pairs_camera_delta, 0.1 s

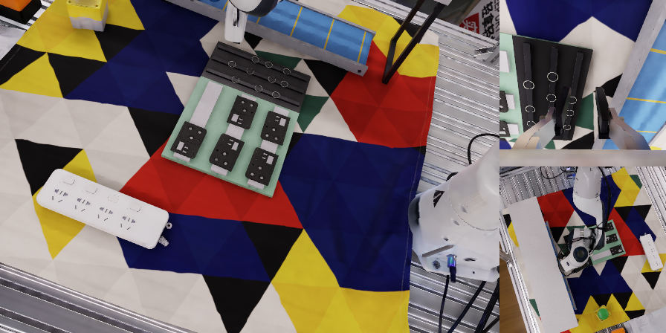R -26 -296 915, -8 40 91, 13 -90 41, 29. Camera 743, 18 -45 -87

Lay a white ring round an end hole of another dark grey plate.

position x=+39 y=+48 z=-11 rotation rx=-4.7 ry=-1.1 rz=+11.0 grip=-2
